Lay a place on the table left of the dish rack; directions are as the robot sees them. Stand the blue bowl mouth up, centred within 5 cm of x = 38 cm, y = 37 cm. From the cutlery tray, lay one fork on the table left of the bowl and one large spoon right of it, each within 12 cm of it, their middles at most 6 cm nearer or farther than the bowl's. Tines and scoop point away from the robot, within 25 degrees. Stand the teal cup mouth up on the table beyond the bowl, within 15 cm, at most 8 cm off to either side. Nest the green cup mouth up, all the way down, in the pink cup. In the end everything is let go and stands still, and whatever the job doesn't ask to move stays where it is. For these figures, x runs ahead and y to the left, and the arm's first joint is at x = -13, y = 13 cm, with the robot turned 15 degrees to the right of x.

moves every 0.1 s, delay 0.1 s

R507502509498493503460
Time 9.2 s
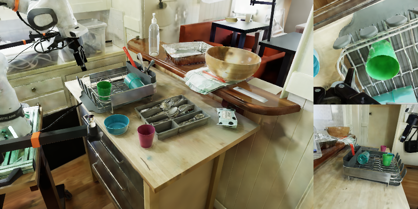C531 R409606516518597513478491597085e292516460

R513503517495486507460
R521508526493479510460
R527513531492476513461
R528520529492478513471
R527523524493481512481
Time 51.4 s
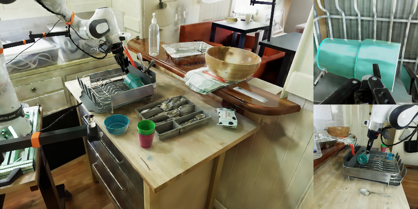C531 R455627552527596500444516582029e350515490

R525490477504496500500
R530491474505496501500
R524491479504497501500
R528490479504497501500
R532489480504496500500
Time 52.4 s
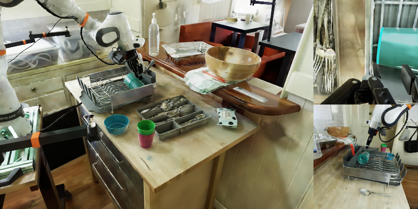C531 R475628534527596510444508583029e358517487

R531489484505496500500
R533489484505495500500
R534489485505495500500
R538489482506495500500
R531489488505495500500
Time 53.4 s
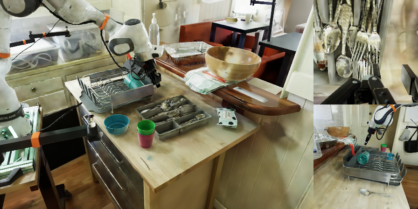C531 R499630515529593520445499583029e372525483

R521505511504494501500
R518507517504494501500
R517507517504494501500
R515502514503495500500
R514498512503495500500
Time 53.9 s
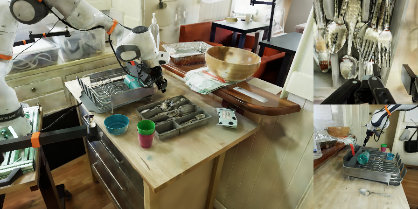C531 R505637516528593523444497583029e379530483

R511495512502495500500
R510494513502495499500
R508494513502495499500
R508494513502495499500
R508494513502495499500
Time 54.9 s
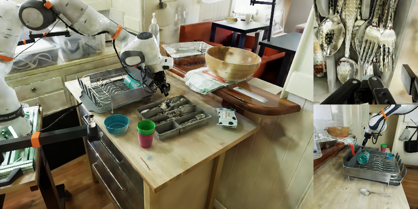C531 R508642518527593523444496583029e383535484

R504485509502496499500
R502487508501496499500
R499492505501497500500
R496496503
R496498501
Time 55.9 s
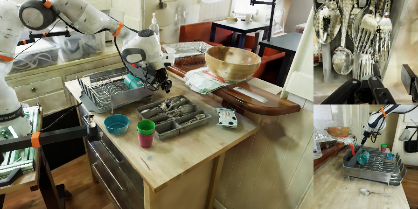C531 R509638521528592526441495580029e383535484

R498500498
R498501498
R498501498
R498501499
R498501500
R498501500
hold
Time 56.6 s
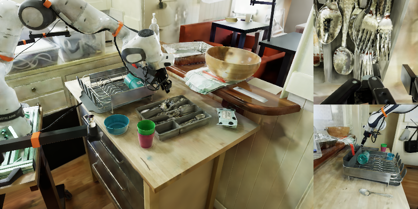C531 R509638520527593526441495580029e383535484

hold
hold
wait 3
R504511503
R508522506
R508522506
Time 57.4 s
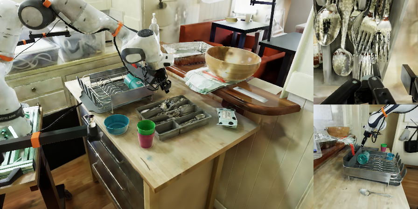C531 R508639521527593526441495580029e383535484

R512527508
R516527508
R518526508
R519519507
R519517507
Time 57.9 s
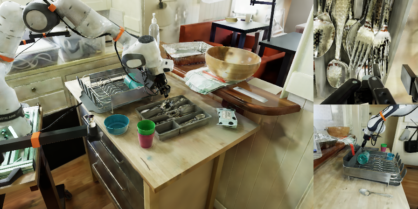C531 R508648522526593525441495580029e386538485

R519514507
R519514508
R518511507
R518512507
R517512507
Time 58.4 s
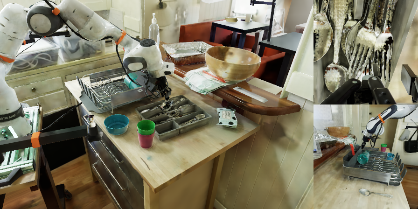C531 R509651523526593525441495580029e388541486

R517513507
R517513507
R517511506
R516508506
R515506505
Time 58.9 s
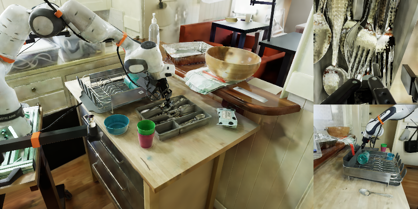C531 R510653524526593525441495580029e389543487

R515505505
R514505505
R514505505
R512505505
R509504503
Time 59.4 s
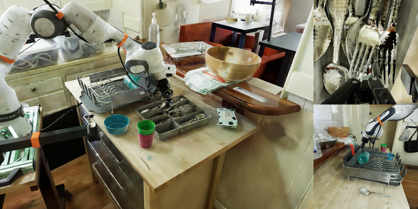C531 R512654524527593526441495580029e390544487

R505502502
R502500500
R500498499
R499498499
R498499498
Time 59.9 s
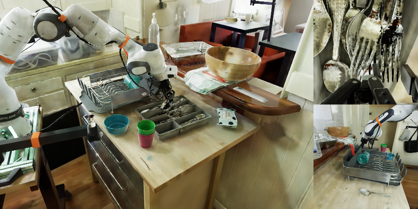C531 R514655525528592526441495581029e391546487

R498499498
R497499499
R497499499
R497499500
R497499500
R497500499
R497500499
R497500499
R497500499499500501471
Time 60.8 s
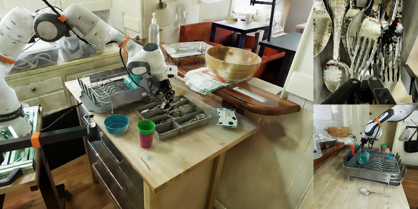C531 R514655525528592526441495581029e391546487

R497500499499500501471
R497500499499500501475
R497499499499499501479
R497499499499499501480
R497499499499500501480
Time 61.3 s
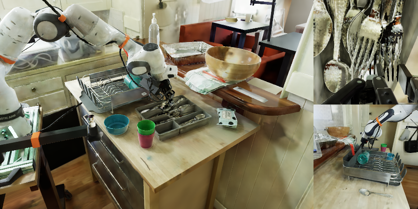C531 R514655525528593526441495581021e391546487

R498499499
hold
hold
hold
R501494500501500497490
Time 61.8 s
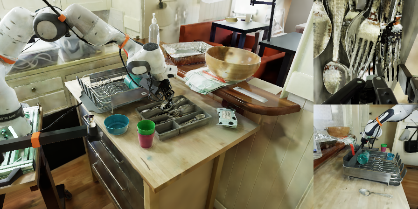C531 R513655525527593526441495581021e391546487

R502488500502500495490
R505484502503500493490
R509481504504501492490
R514482507505502492490
R519485510505502493490
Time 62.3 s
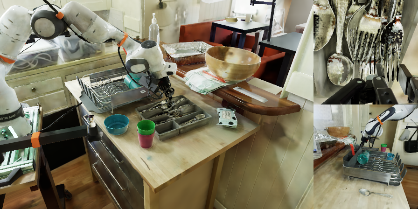C531 R515650525532591526442497581021e390544487

R526487513505502494490
R532487516505503495490
R540484520504503496490
R544484523503503497490
R532471514500501503490
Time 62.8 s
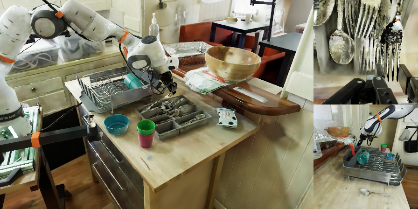C531 R521642529536589528444497583021e390544487

R520458504496500507490
R501453493495499509490
R487452486495498509490
R480462486496498507490
R478471487497498506490
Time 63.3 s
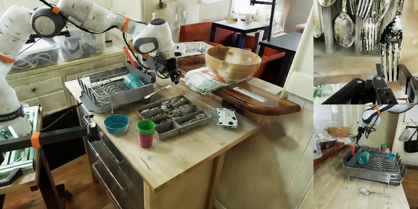C531 R520626527525594523444495582021e389543488

R485485493498498504490
R491496497
R497503501
R500506502
R501506502
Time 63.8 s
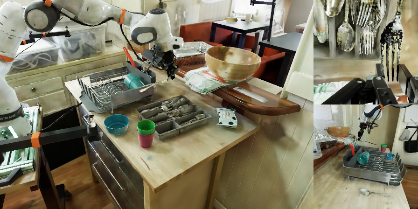C531 R516621525522595521443495582021e385538487

R502504502
R503503503
R504502503
R504502503
R504502502
R504501502
R504501501
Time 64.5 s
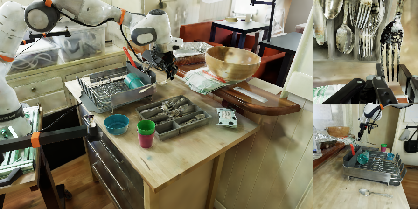C531 R515622525521596521443495582021e386538487

R504500501
R504500501
R503499501
R503499500
R502499500
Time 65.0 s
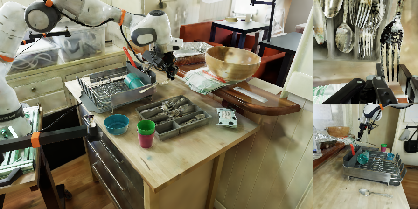C531 R516622525522595521443495582021e386539488

R502499499
hold
hold
hold
hold
hold
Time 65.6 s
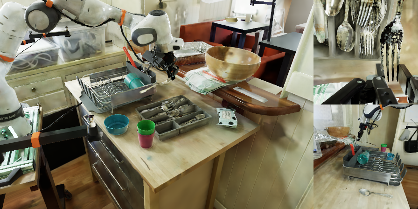C531 R516622525522595521442495582021e386539487

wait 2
R485498506
R471497511500500502490
R458496515499499503490
R447494517499500503490
R441492517498500503490
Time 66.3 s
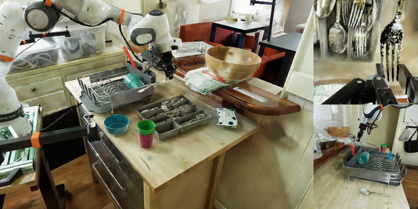C531 R511622530520595522440493580021e383536488

R449492511498501502490
R448493511498502502490
R448495512498503502490
R444497515498503502490
R452497512498503501490
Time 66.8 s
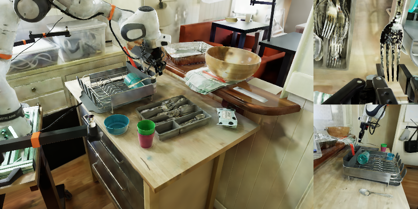C531 R498621536517596522438493578021e376529489

R452497515498503501490
R452497516498504501490
R449498519499504501490
R456498515499504501490
R456498516499504501490
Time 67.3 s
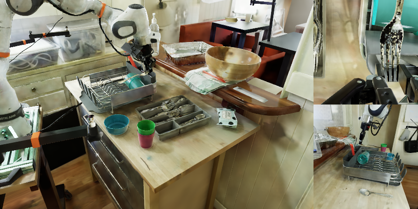C531 R483620547515597521438492578021e368523490

R457499518499504500490
R455499522499504500490
R461499517499504500490
R460499518499504500490
R459499518499504500490
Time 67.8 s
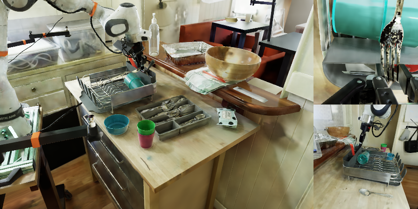C531 R472621557514597521438492578021e362520491

R456499521499504500490
R462499516499503500490
R462499517499503500490
R461499517499504500490
R458499521499504500490
